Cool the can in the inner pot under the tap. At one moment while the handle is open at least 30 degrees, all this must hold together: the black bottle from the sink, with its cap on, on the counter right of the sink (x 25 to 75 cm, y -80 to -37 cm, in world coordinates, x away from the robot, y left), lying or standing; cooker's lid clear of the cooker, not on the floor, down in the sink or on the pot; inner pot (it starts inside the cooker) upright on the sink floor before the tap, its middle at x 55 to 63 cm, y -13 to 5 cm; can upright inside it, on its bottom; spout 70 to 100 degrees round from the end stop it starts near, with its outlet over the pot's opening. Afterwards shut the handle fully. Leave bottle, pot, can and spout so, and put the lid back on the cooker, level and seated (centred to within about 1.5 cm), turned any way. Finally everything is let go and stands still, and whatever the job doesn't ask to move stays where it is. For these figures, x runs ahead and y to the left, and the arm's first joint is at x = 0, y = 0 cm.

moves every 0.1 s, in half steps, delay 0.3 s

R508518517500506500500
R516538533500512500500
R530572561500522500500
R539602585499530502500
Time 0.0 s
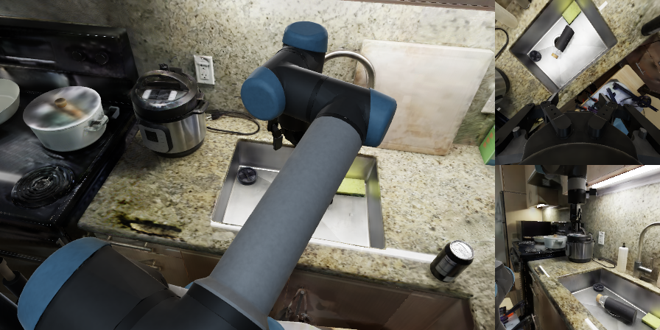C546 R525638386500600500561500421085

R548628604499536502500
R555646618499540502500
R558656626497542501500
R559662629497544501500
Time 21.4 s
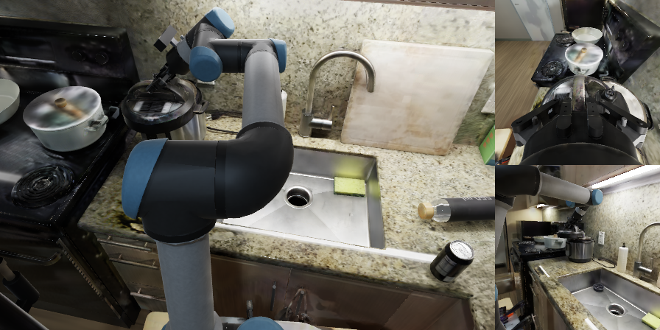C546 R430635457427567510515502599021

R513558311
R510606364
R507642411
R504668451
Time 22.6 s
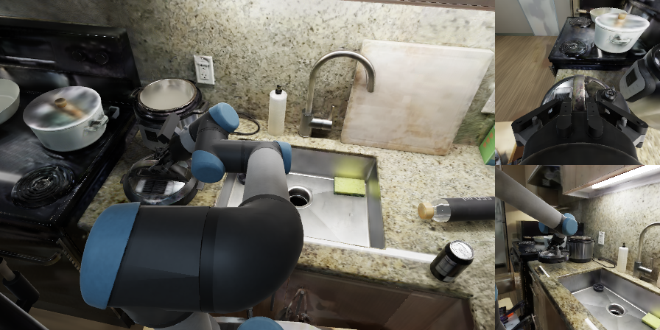C546 R432673416427567510515501599021

R503530503
R502512505
R502502505
R502496505502500501532
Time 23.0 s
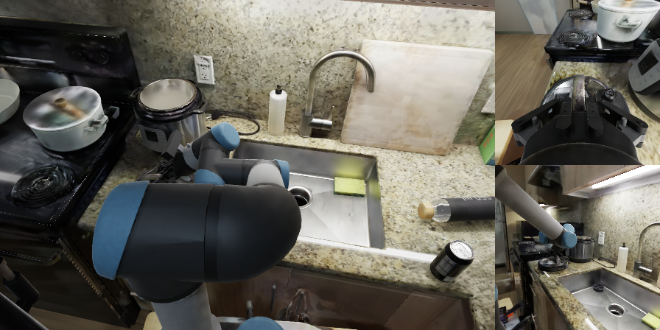C546 R432687415427567510515501599021

R502494505502500501532
R502494505502500501532
R502494505502500501532
R503494503502500501523
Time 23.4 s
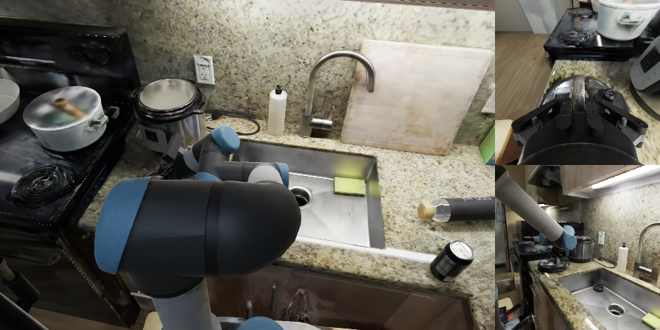C546 R432690415427567510515501599021

R501496503502500501509
hold
hold
hold
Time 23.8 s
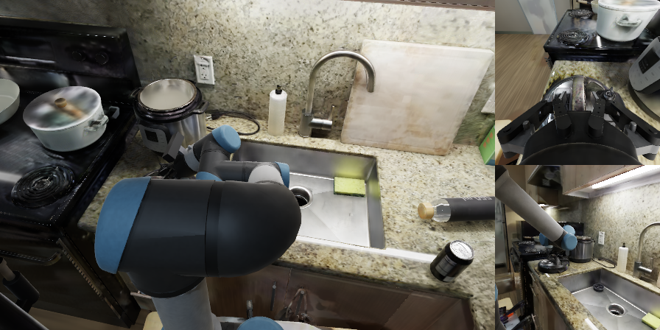C546 R432689416426567511515501599053

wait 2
R508474497
R517448497
R534404506499514497482
R548370519500526496482
R555366548501552492482
R555374573505576489490
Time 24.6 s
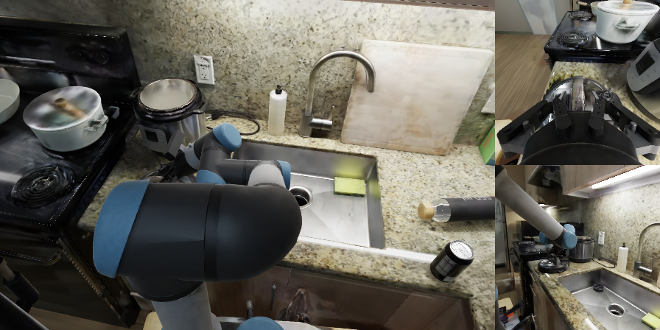C546 R433686416426567511515500599053

R555388594506594487500
R552398606506606485500
R551404612508612486500
R548406615508616486500
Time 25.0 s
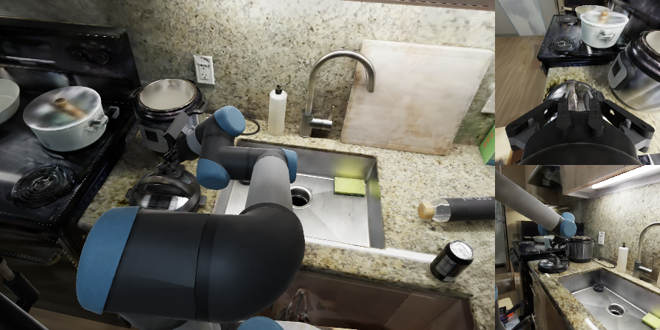C546 R439671421432569524533499595035

R545412621510618487500
R543418626513618486500
R535432642514616484500
R529446657514616482500
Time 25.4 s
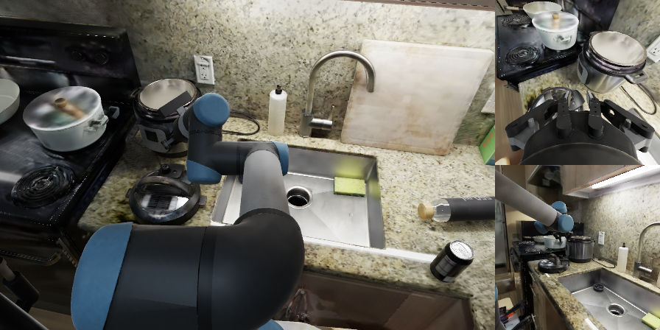C546 R445661432452572549566493575035

R518466672515610480500
R508482681517604481500
R499496661514586482500
R492508641514570484500
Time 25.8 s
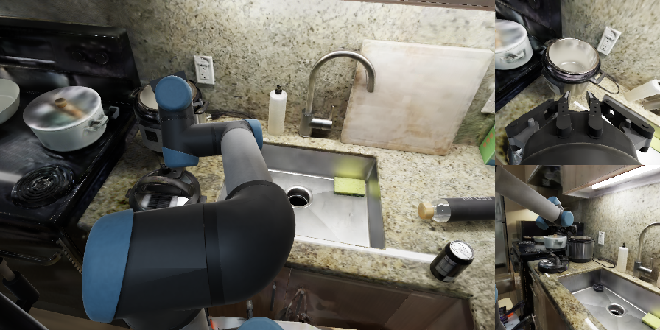C546 R451651451491572569595484528035

R490510596509546489500
R491512560505528493500
R493510532502514496500
R494510515499506497500
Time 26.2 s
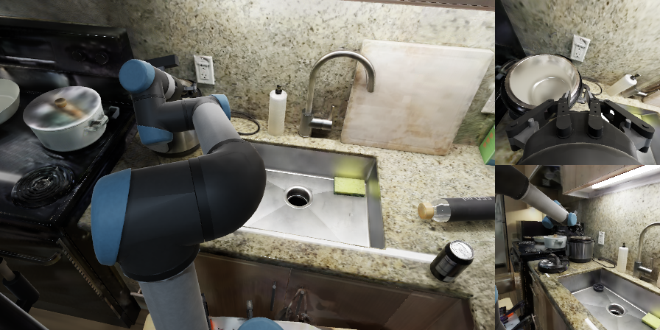C546 R452649471524567571597476490035

R495510507
R495508502
R496508500
R496506500
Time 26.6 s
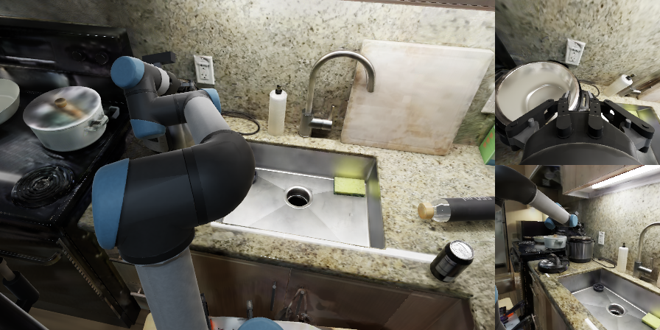C546 R452650477531565570595475481035

R498504499
hold
hold
hold
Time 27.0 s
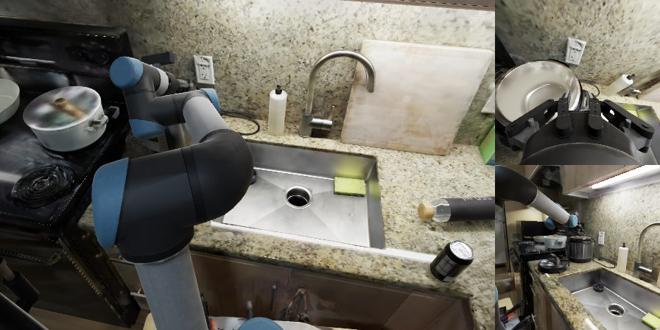C546 R451651477532565569595474481035

hold
R508514512
R513528525
R519542537
R522552545
R522548545
R519544541
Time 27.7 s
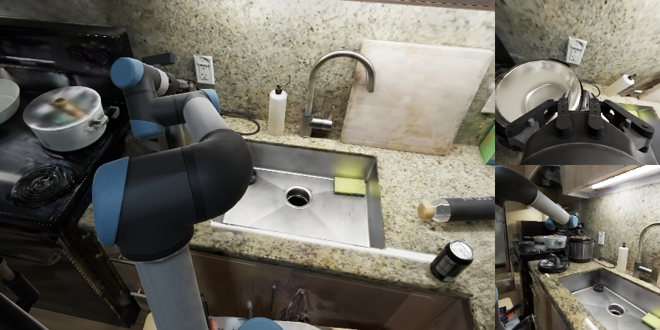C546 R451651477532565569595474481035

R518538534
R517534531
R514524524
R511514516
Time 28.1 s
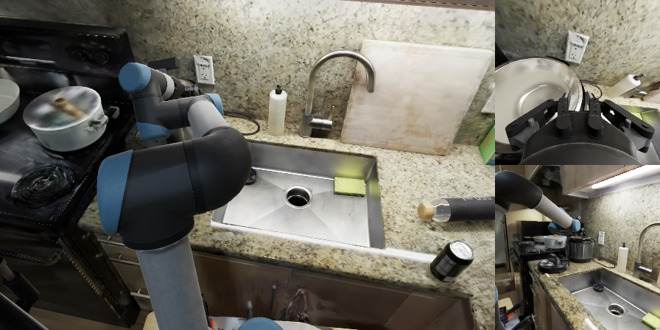C546 R453658483532565569595474481035

R509508510
R506502507
R505500504502502501465
R505500504502502501465
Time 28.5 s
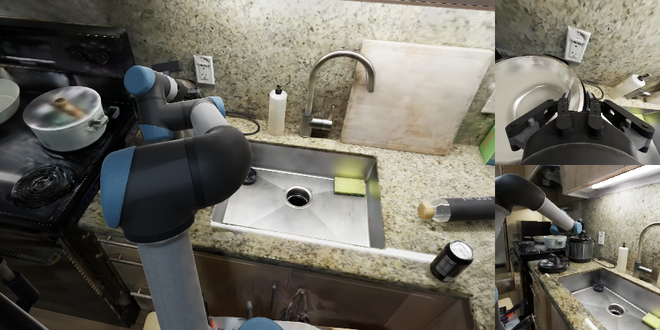C546 R455661485532565569595474481035

R505498504502502501465
R504498502
R504498502500500500480
R502500501500500500485
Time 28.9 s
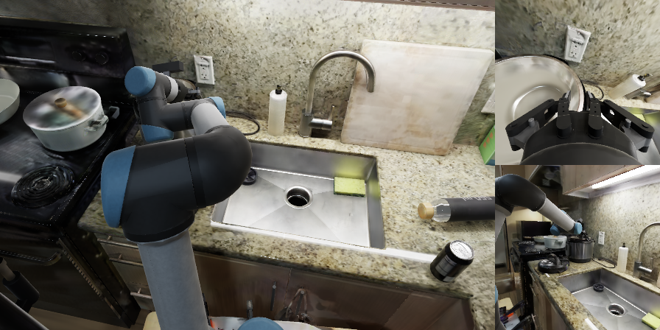C546 R455662486532565569595474481027

R502500501500500500485
R502500501500500500485
hold
hold
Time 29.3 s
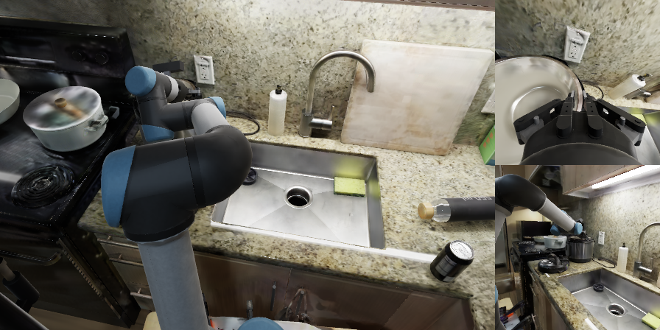C546 R455662486532565569595474481015

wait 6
R500492500502500510490
R499482502505500519490
R499474502507500529490
R499466502508500536490
R498456499510500542490
R500444500510500546490
R500428500511500549490
R500416500511500549490
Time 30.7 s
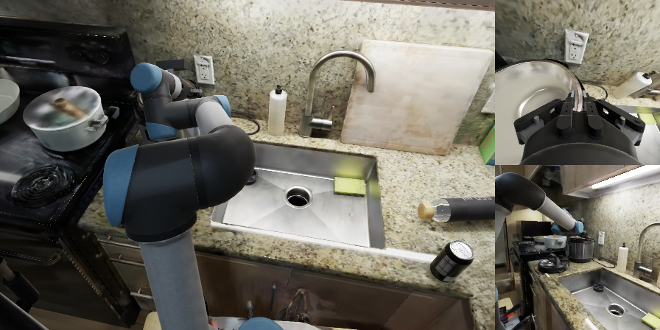C546 R455660487525567570597484481015

R500404500512502547490
R501398498511502544490
R501388498511502540490
R503378499509502535490
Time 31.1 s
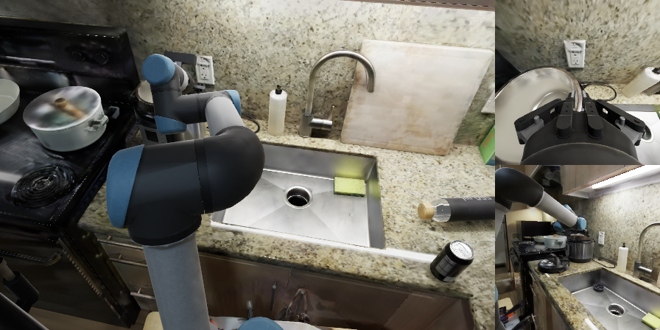C546 R455654487512568573598504480014

R503370499509500530490
R503368499507500525490
R501372498505500518490
R502378496504500511490
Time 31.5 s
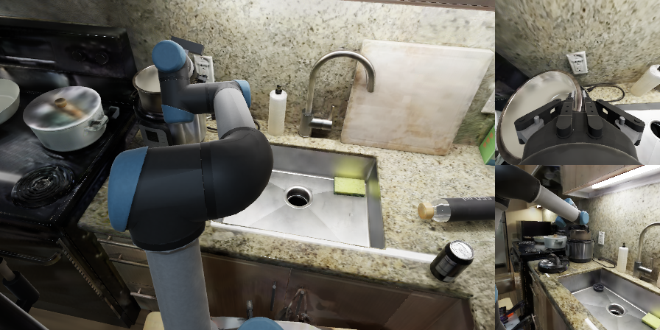C546 R455643487501566575596521480014

R500406496504500506490
R500432496
R498456495
R498472495
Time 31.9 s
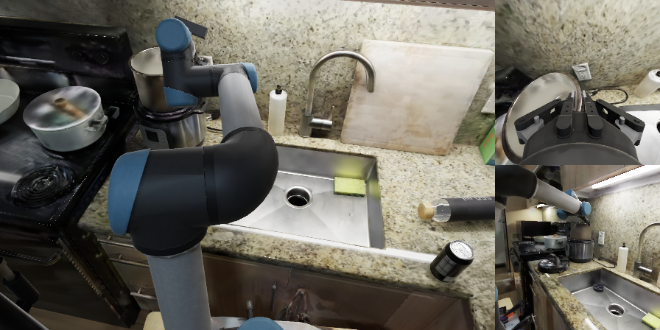C546 R455629488496565576594529480014

R498480495
R498484495
R498486495
R500490496
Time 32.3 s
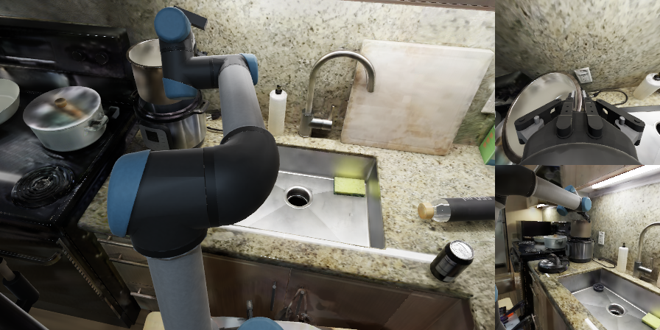C546 R455624488495564576593530481014

R499494497
hold
hold
hold
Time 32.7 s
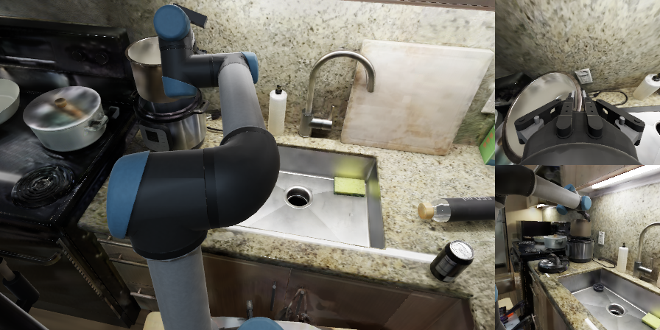C546 R455622487495564577593531481014

R500504500
R500504500
R500504500
R500504500
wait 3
R525502487
R549500474496500498490
R590498455496498498490
R625496439497496497490
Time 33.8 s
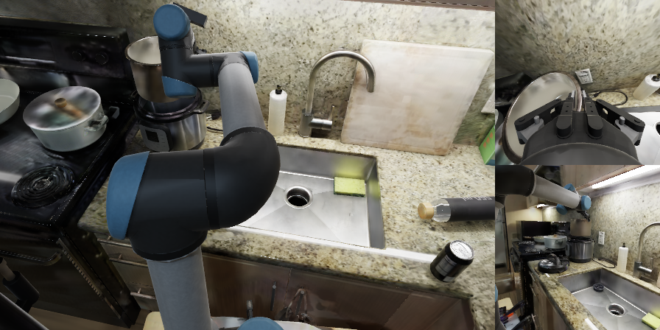C546 R455622487495564577593531481014

R657498427497492497490
R681500418499490497490
R696502412500488500490
R704502409500488500490
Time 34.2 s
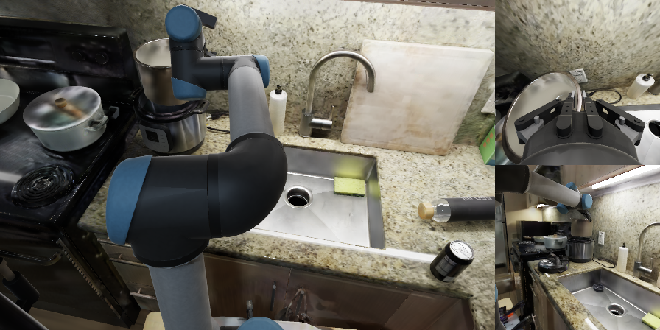C546 R462622484495565576593530481014

R707508408500486500490
R709516409500486500490
R706536414500484500490
R707554419500484500490
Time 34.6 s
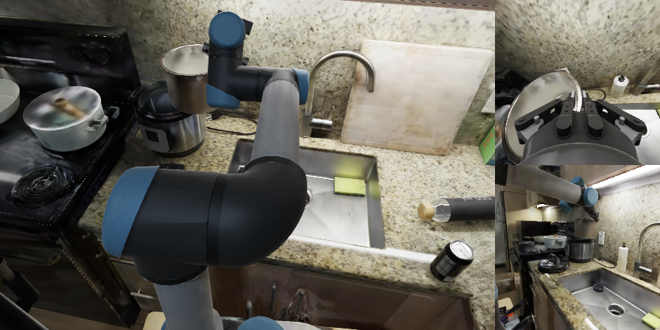C546 R487622473491565575595529486014

R698580428500482500490
R692600436500482500490
R683620447500482500490
R675636455502480501490
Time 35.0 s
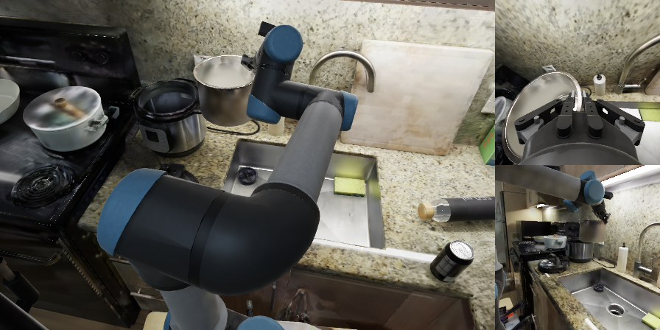C546 R509625464487565575595529491014

R671646460501480503490
R667654463501480503490
R658662465499480502490
R648668467499482502490
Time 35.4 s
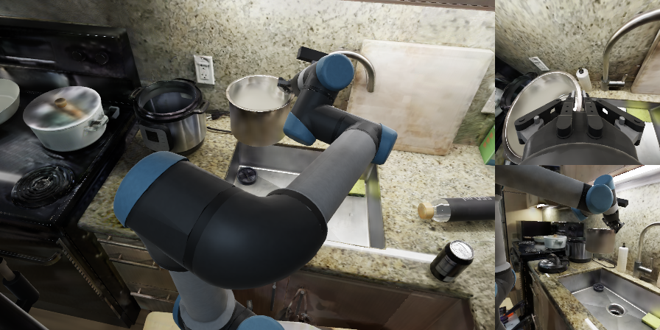C546 R532637457482565574596528498014

R630676472499484502490
R614682474499486502490
R592688480499490502490
R575690483499492502490
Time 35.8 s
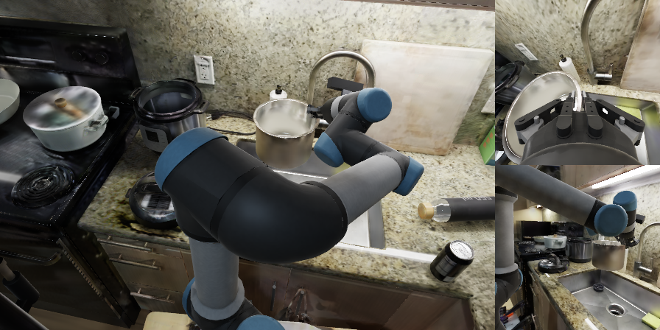C546 R554658452475565572596529508014

R556690488499494502490
R540690489
R526684492
R516678494
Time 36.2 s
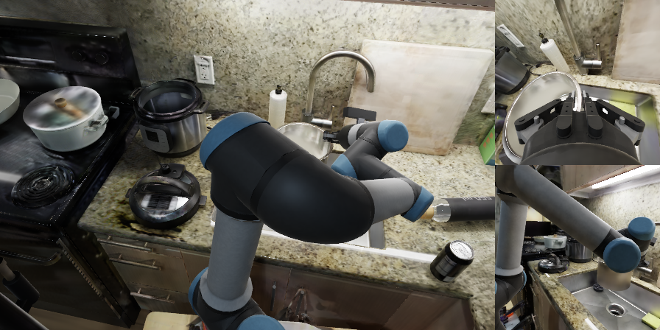C546 R566680450471565570595529512014

R509650495
R506622496
R503594497
R501572498
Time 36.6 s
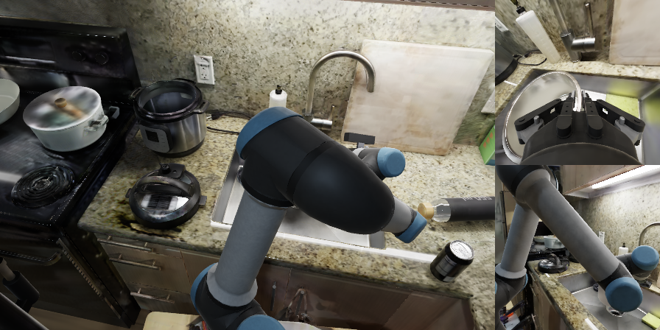C546 R570702449470565570595529513014

R501550498
R501532498
R501520498
R501512498
